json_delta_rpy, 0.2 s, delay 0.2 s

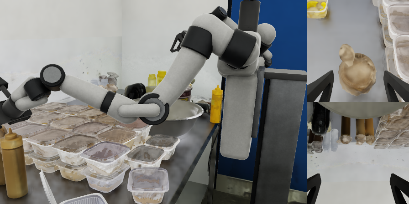R 314 -265 398, 74 3 -67, -3 100 2, 89. L 640 410 200, 78 -6 -62, -7 -100 1, 63. Camera -99 957 486, 38 -89 -25, -92 -40 2

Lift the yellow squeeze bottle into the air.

{"right": {"position": {"x": 37.5, "y": -6.0, "z": -26.1}, "rotation": {"roll": 0.4, "pitch": 6.7, "yaw": 2.0}}, "left": {"position": {"x": -6.9, "y": -18.2, "z": 26.1}, "rotation": {"roll": -0.4, "pitch": 0.5, "yaw": -5.8}, "grip": 0.72}}
